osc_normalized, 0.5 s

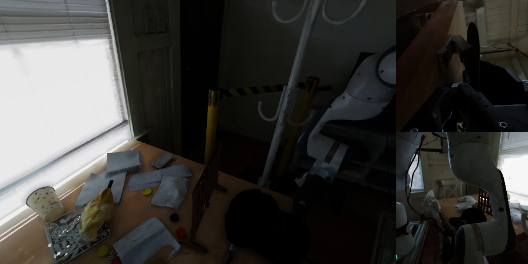R 319 55 75, -1 99 -14, 14 14 98, 49. Camera 288 590 642, 59 -61 -53, -71 -70 3

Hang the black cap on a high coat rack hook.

[-0.003, 0.082, -0.010, 0.002, 0.001, -0.003, 0.87]
